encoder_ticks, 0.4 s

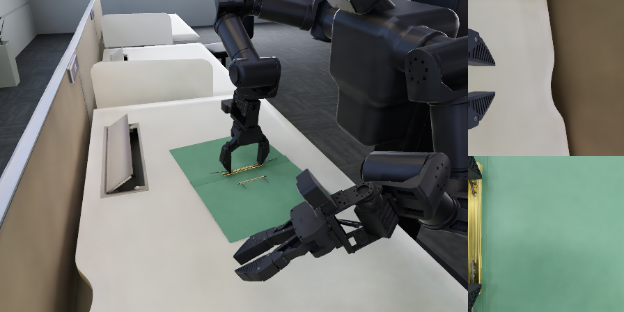R joints -106 -21 125 -117 98 -65 -2, 314 -121 -1, 1 -8 -100, -99 -14 0, 108. L joints 4 21 24 -135 -1 70 -43, 487 353 124, 80 -19 -56, -25 -97 -3, 31. Camera 639 757 609, -27 -82 -51, -95 31 0
842,1810,3474,716,3162,1311,2028,108,2094,2284,2322,514,2031,2843,1563,31

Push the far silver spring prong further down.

841,1779,3479,706,3206,1338,1995,108,2098,2293,2324,514,2055,2844,1582,30
